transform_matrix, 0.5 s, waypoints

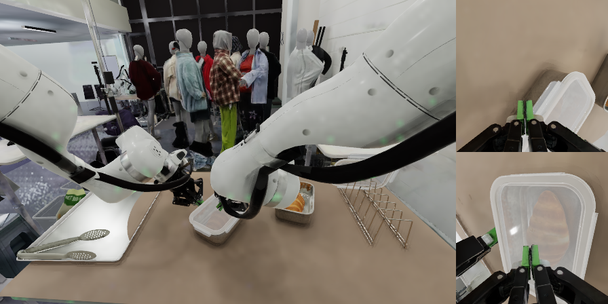R 464 21 77, 29 47 -83, -44 -71 -55, 0. L 510 98 47, 12 -51 -85, 19 -83 53, 0. Camera -42 -42 504, 91 6 -42, 4 -100 -5
right matrix: 0.849 -0.439 0.293 0.464 -0.528 -0.710 0.466 0.021 0.003 -0.551 -0.835 0.077; gripper: 0.000
left matrix: 0.974 0.193 0.116 0.510 0.225 -0.827 -0.515 0.098 -0.003 0.528 -0.849 0.047; gripper: 0.000

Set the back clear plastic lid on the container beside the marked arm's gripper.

right matrix: 0.774 -0.552 0.309 0.466 -0.632 -0.655 0.414 -0.055 -0.026 -0.516 -0.856 0.137; gripper: 0.015
left matrix: 0.974 0.193 0.116 0.516 0.225 -0.830 -0.510 0.108 -0.002 0.523 -0.852 0.116
